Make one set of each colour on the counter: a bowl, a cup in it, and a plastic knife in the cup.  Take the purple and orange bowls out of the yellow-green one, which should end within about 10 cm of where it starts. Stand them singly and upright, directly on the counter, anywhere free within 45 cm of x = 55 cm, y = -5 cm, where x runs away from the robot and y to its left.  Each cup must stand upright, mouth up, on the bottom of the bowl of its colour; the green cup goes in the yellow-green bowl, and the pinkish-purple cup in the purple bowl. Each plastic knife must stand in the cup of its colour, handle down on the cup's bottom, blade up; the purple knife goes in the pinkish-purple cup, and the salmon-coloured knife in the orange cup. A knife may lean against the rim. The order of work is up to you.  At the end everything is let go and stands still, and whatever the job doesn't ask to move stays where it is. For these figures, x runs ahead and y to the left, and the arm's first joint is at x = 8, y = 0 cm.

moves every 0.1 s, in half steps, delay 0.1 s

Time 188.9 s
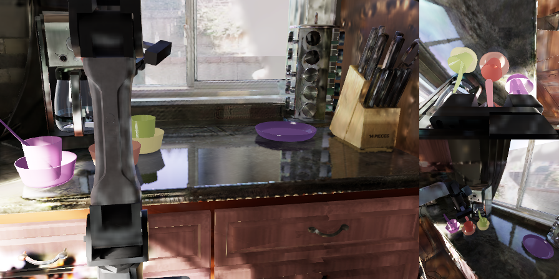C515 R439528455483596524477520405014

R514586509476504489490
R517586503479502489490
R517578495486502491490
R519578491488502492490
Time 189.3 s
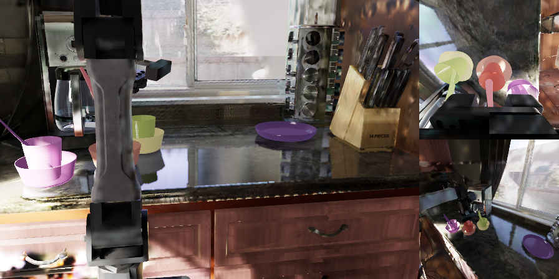C515 R439539458485598516478512403014

R520570487488502492490
R520558484490502493490
R522540485493502493490
R520528484493502493490
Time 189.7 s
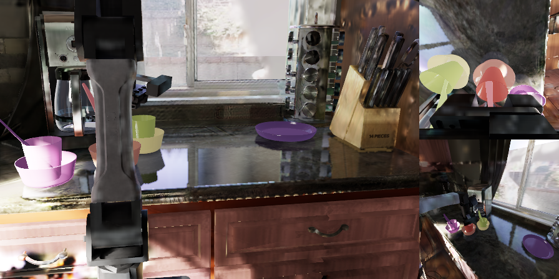C515 R439547459485598513478509403014

R520516484495502494515
R519514485495502494515
R519514485495502494513
R519514485495500494500
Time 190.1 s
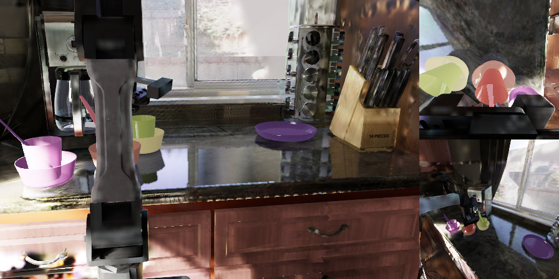C515 R439548459486598512477509403030

R515510486
R510504490
R505498493
R502496493
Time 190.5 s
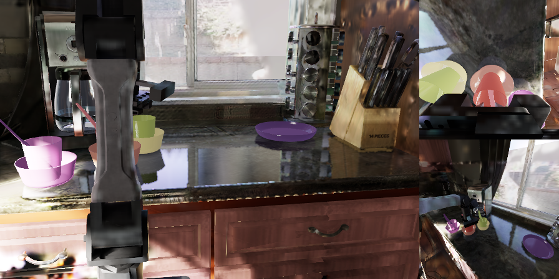C515 R441550458488599510477507403027

R502494496
R502494496
R500494497
R499496499
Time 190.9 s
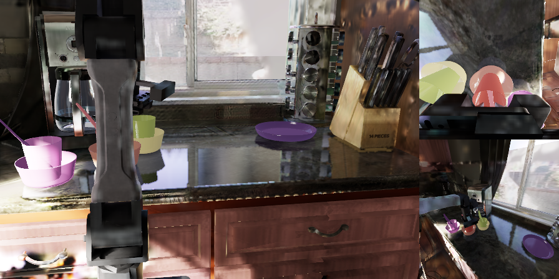C515 R442550457488599510478507403027

hold
hold
hold
R504480499501502501500
R510458499504502502500
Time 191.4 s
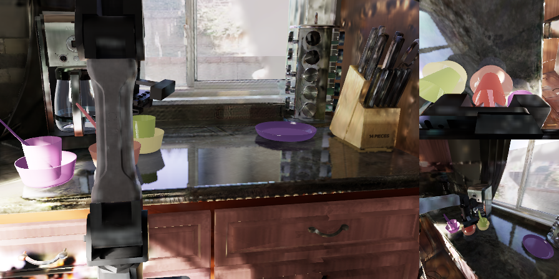C515 R442550457488599510478507403027

R514428506511500503509
R513398518522500507509
R506390521529498508519
R499398517529498508514
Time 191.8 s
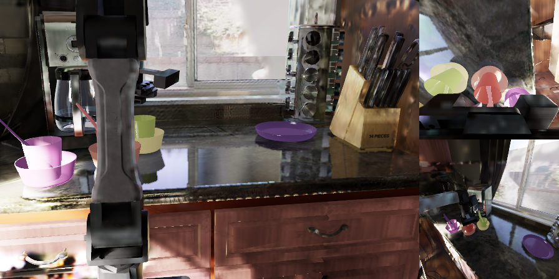C515 R445542455489599511476508403040

R492412512528498510531
R491420511526498511521
R493430510524498511512
R491432511522498509500
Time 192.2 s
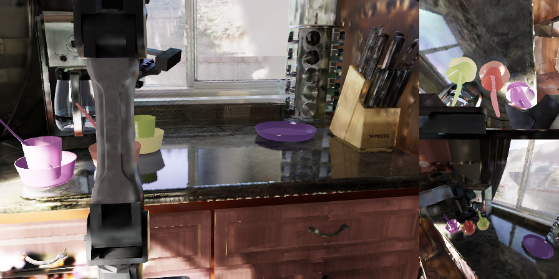C515 R445531456487597522476518405076

R491448511518498508500
R491462511512498508500
R490472510508498506500
R491476511508498506500
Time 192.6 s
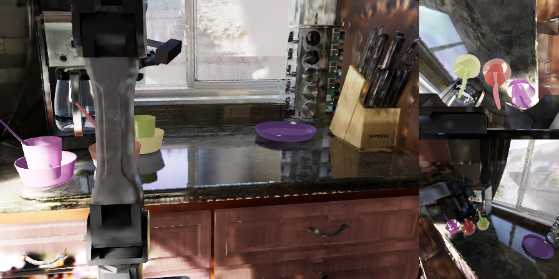C515 R445526456486595527476523406075

R491478511508498506500
R491480511507498505500
R493482510507498505500
R495490507
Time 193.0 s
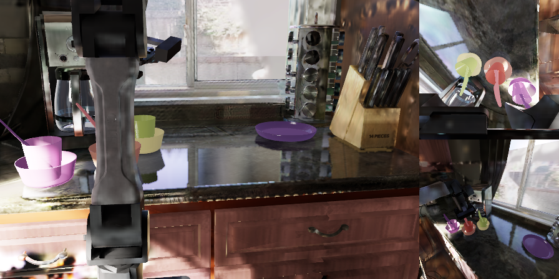C515 R445524456484594529476525406075

R496500504
R498502504
R500502506
R501502504
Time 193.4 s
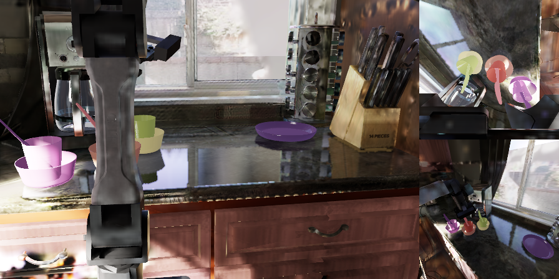C515 R444523456483594530476526406075

hold
hold
hold
hold
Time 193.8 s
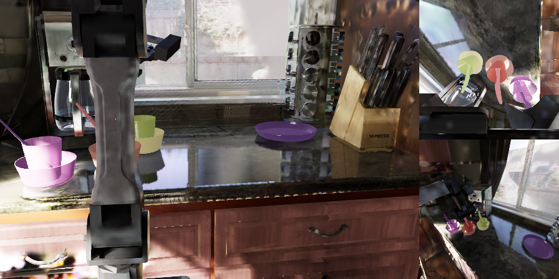C515 R444523457483594530476526406075

hold
hold
hold
hold
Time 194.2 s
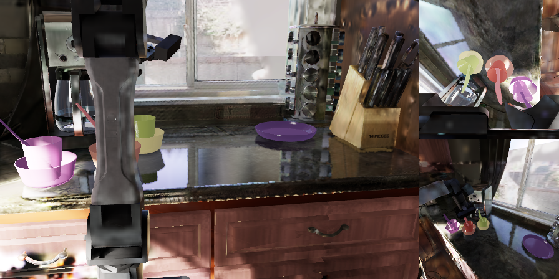C515 R444523457483594530476526406075

hold
hold
hold
hold
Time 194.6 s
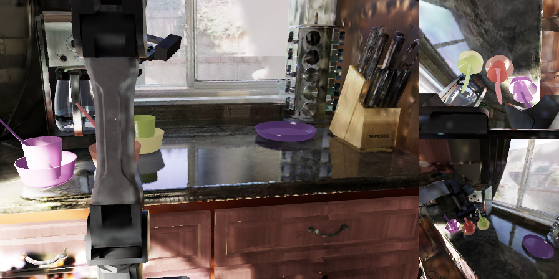C515 R444523457483594530476526406075

done
